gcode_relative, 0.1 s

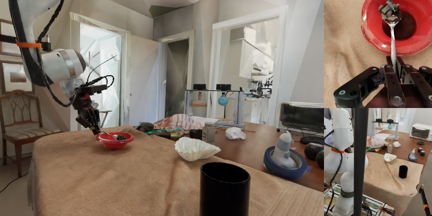R 451 317 65, 36 -25 -90, -76 -64 -12, 13. Camera 181 -386 239, 67 74 -9, 74 -67 4

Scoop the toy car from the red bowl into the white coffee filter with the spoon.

G91 G1 X-3.0 Y-1.2 Z0.1 A-1.0 B-1.8 C1.2 S0.3
